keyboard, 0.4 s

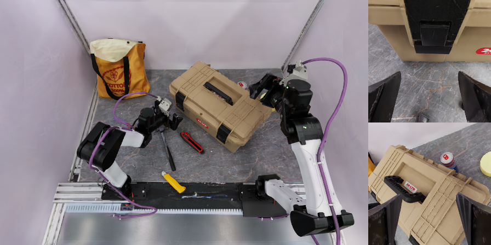R 271 601 469, -6 32 95, 92 40 -7, 82. L -71 858 529, 66 23 71, 74 -2 -68, 82. Camera 954, -2 87 49, 100 3 0

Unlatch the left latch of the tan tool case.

L> r1 w1
